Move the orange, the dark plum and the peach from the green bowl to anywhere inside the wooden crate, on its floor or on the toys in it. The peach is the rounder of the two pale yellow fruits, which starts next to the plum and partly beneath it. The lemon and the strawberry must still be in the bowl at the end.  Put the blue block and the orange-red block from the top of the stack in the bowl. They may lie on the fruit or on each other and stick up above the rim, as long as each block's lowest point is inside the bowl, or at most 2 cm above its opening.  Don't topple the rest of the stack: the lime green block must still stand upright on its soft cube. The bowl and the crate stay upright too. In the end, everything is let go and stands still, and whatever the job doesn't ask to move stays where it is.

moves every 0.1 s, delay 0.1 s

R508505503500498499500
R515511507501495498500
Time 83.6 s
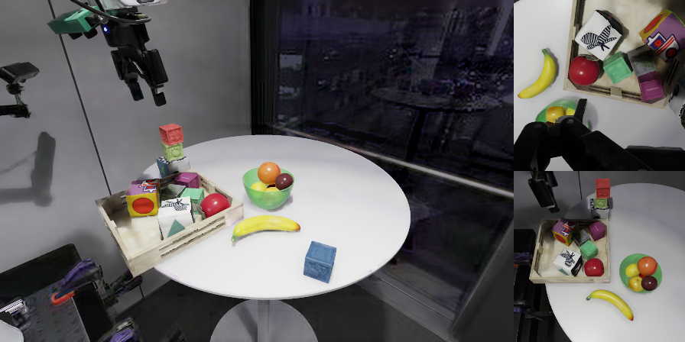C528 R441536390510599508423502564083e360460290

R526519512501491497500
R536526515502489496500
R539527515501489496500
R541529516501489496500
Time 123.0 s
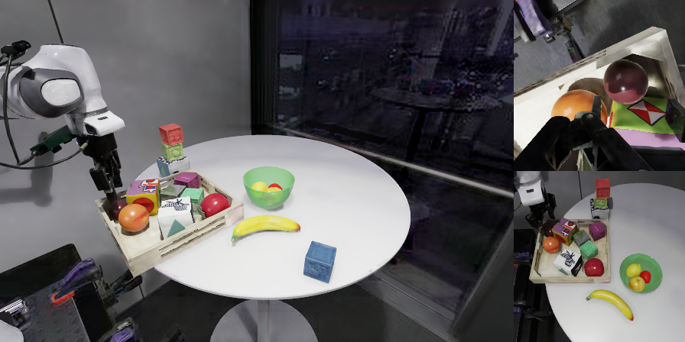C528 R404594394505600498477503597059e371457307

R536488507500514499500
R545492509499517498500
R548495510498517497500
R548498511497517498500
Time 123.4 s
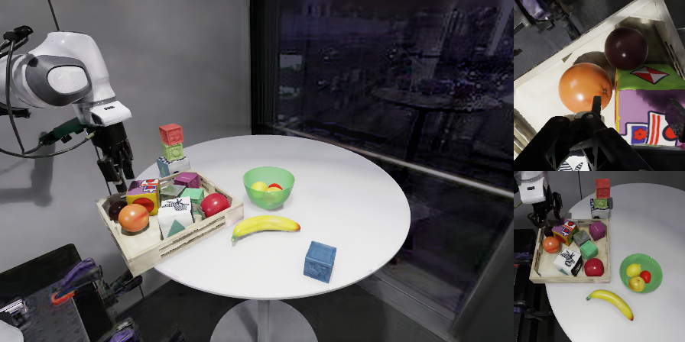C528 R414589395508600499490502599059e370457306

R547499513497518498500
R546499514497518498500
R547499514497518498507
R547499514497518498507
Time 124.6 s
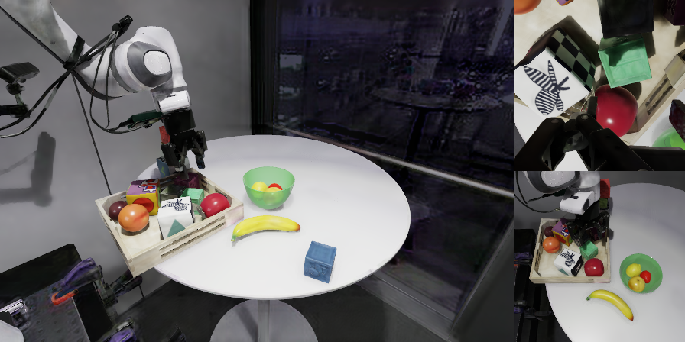C528 R457586404517597486545505589066e392460326

R550498514497517497500
R549498513497517497500
R549498514497517497500
R549498514497518497500
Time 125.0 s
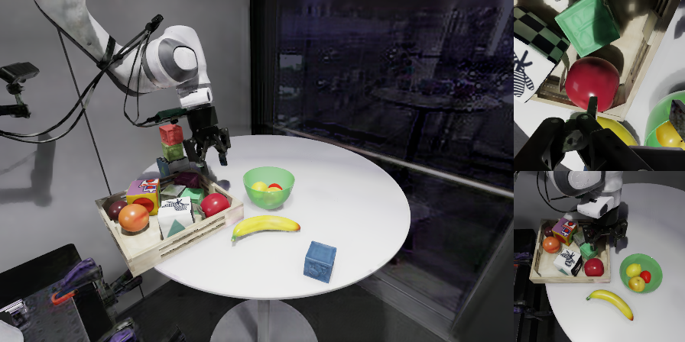C528 R471585407518596481561504579066e401464332

R549498514497518497500
R549497515497518497500
R549497516497517497500
R548497517497517496500
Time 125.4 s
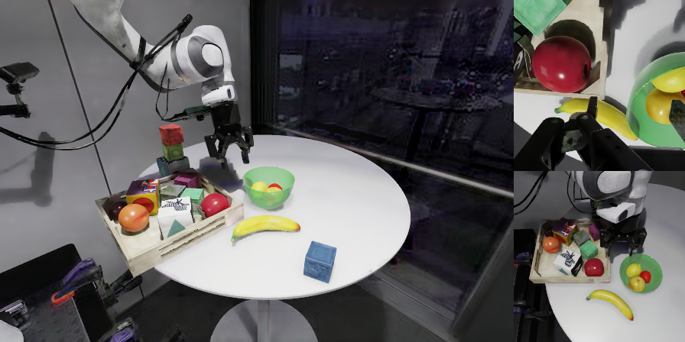C528 R485584409518595475576503565066e409469338

R549499517497517496500
R546501516497516496500
R536501514498512497500
R525509509498507498500
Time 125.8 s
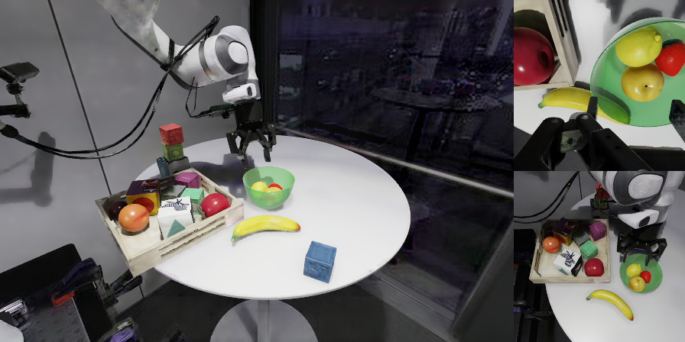C528 R500584411516594471586501551066e417477344

R515514505498504499500
R509516501498502499500
R507515500
R506511501
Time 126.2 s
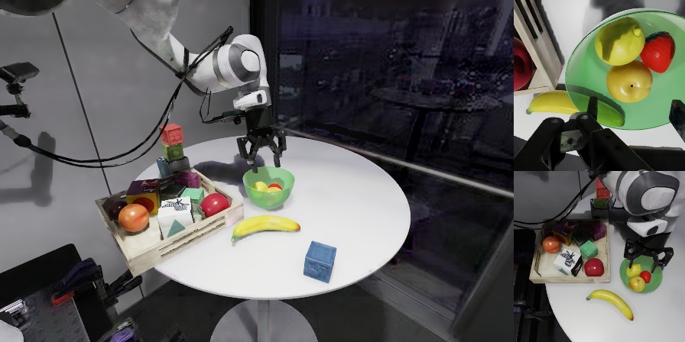C528 R505589411515594469589501545066e422482347

R505506504
R504504504
R504504504
R504505504
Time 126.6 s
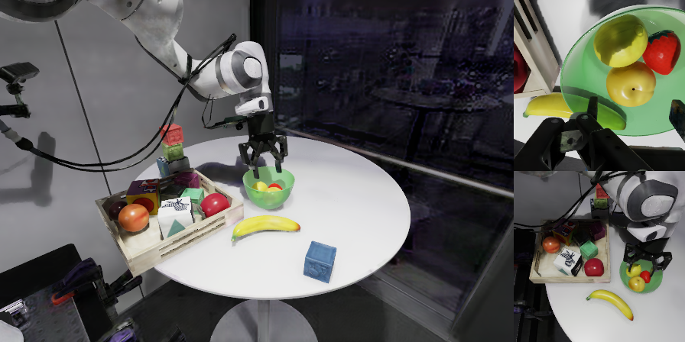C528 R506592410515593468589501545066e423484348

R503507503
R503508503
R502506503
R501503503
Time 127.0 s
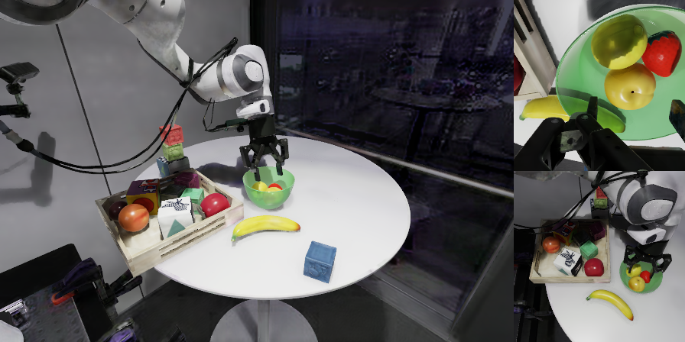C528 R507594410515593468590501545066e423484349

R501501504
R501499504
R501499504
R501499504
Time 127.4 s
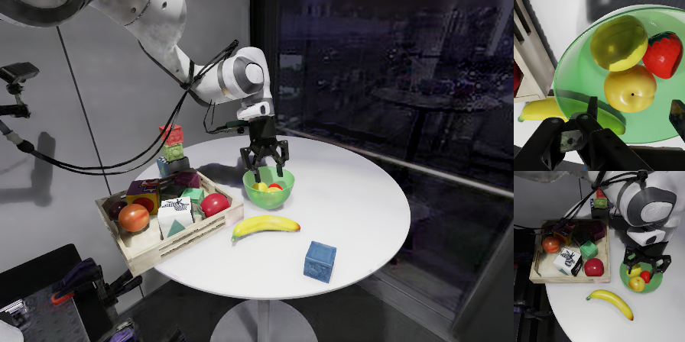C528 R507595410515593468589501545066e423485349

R500499503
R499499502
hold
hold
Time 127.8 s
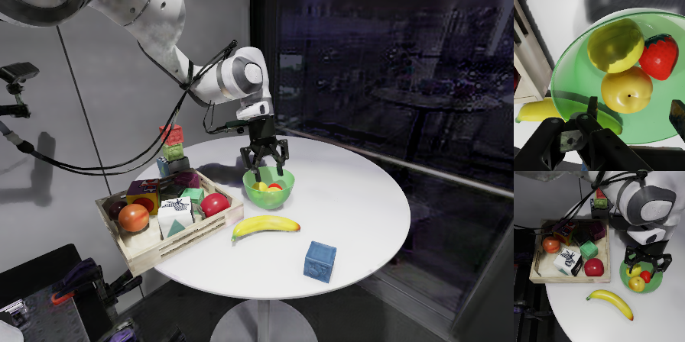C528 R507595411517593468589500545066e423485349

hold
hold
hold
hold
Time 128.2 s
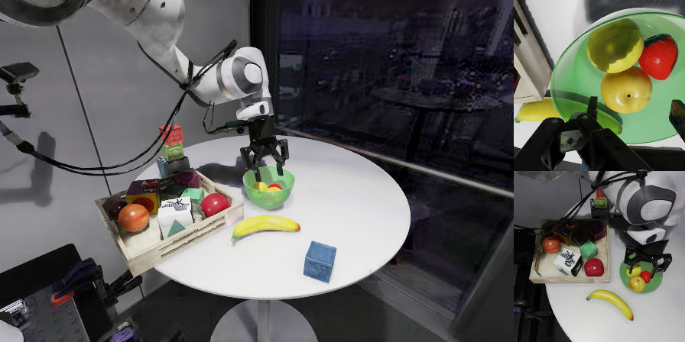C528 R507595411517593468589500545066e423485350

hold
R501510496499501500500
R504519493
R505526492498501500500
R506528492
R505526494498501499500
R505521495498501498500
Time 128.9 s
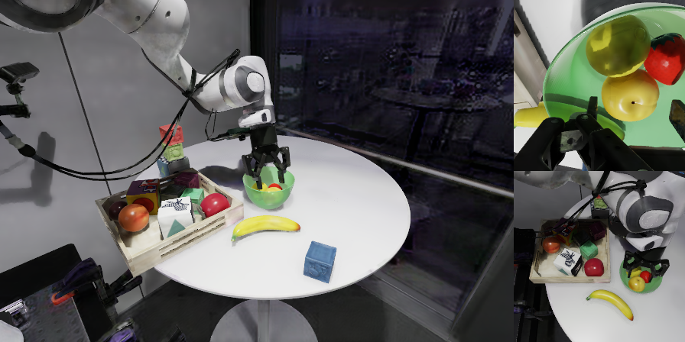C528 R508601408516593467589501545066e424487350

R504513497498501498500
R503509498
R502507498
R502508498
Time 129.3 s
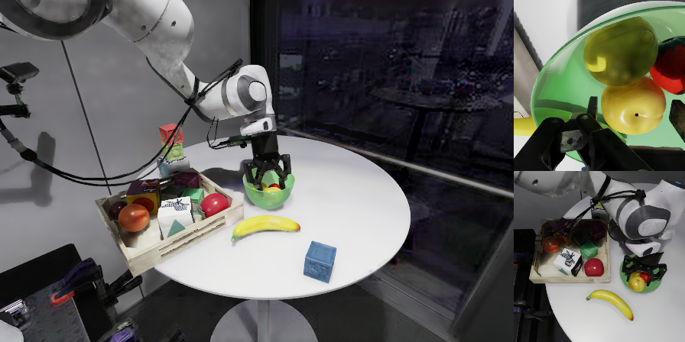C528 R509605407516593466589502545066e426489351

R502510497
R502512496
R501510496
R501508497
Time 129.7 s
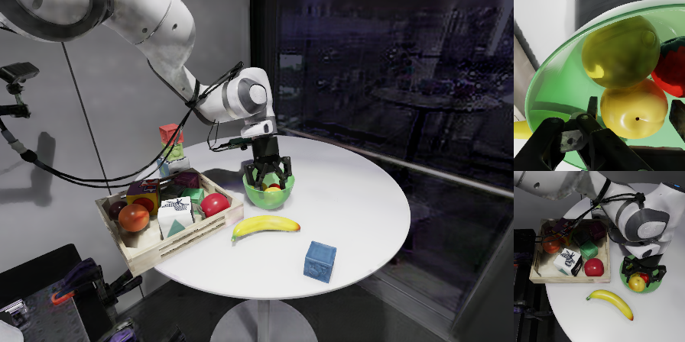C528 R509607406516593466589501545066e426489352

R501505498
R501503499
R501502499
R501502499
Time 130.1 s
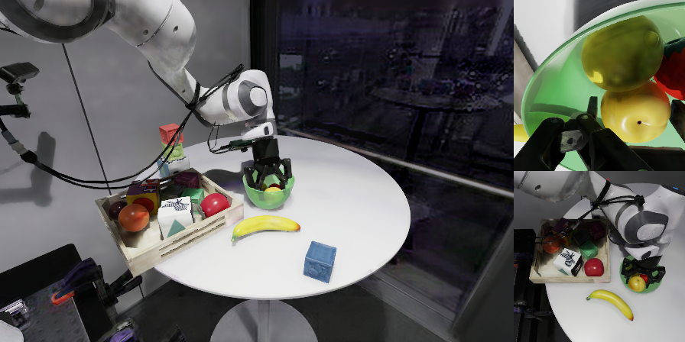C528 R509608406516593466589501545066e426490352

R500503500
R499503500
hold
hold
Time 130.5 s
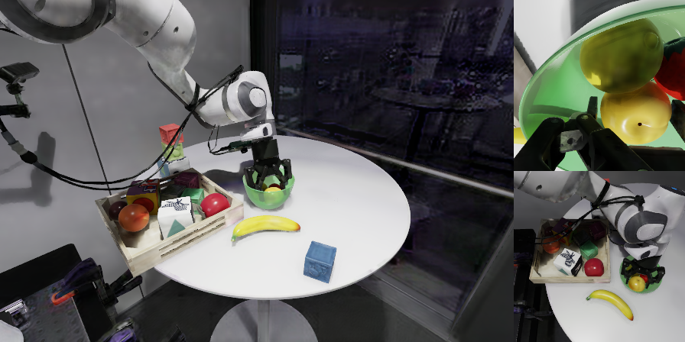C528 R509608406517592465590500544066e426490352

hold
hold
hold
R500499500500500500472
R500499500500500500472
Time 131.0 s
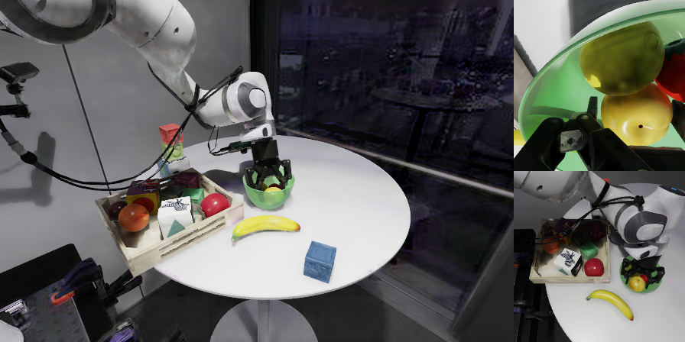C528 R509609406517592465590500544065e426490352

R500499500500500500473
R500499500500500500481
R500499500500500500481
R500499500500500500481
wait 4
R499492498
R498485496
R499473495
